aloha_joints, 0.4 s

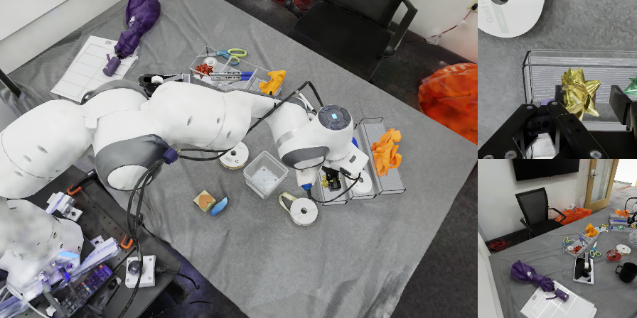R joints -29 61 -9 -69 8 142 8, 655 -470 59, 14 -16 -98, 72 69 -1, 52. Camera 166 -514 985, 35 29 -89, 64 -77 0
[-0.499, 1.059, -0.161, -1.209, 0.136, 2.474, 0.133, 0.59]

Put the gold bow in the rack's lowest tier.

[-0.512, 1.133, -0.153, -1.138, 0.149, 2.510, 0.125, 0.14]
